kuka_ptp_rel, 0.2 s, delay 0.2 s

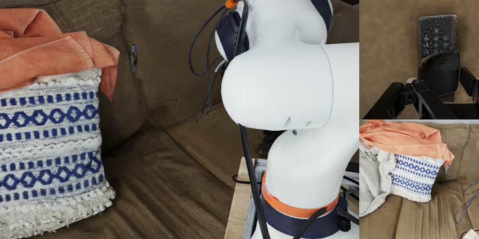R joints -69 88 -21 -60 35 144 5, 691 70 184, 3 -1 -100, 25 97 0, 53. Camera -668 27 1193, 79 19 -58, 24 -97 0

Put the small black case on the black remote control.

GRIP(13.3)
